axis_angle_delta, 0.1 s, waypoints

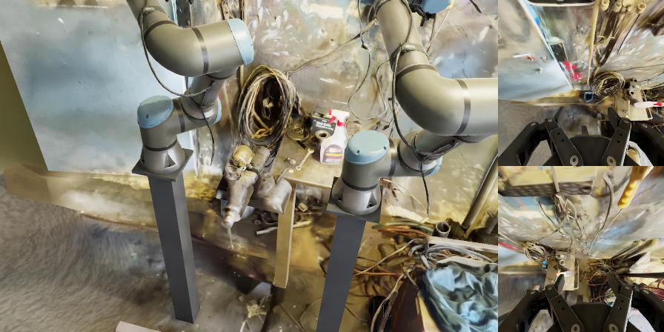R 379 -383 628, 50 1 -86, 1 -100 -1, 88. L 378 382 612, 48 -4 -88, -2 -100 3, 87. Camera -1098 -297 1243, 73 21 -66, 28 -96 0

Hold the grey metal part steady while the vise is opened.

right position: -2.2 4.9 -2.7; rotation: -0.59 0.24 0.77 0.1; gripper: 8.0
left position: -2.2 -2.1 -2.0; rotation: -0.77 -0.57 0.29 0.1
